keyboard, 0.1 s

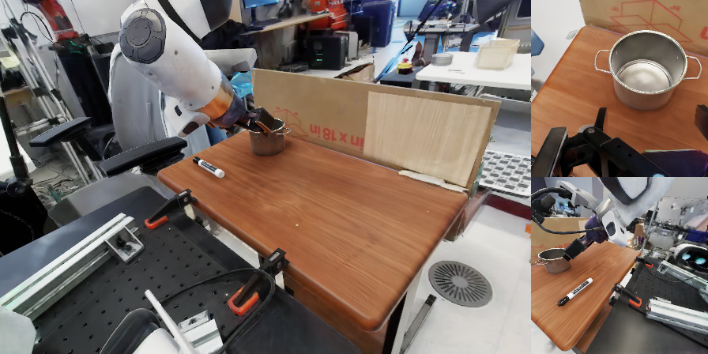R -68 271 628, 27 70 66, 92 1 -39, 85. Camera 356, -6 54 84, 99 11 0

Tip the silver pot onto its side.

> d2 f5 w5
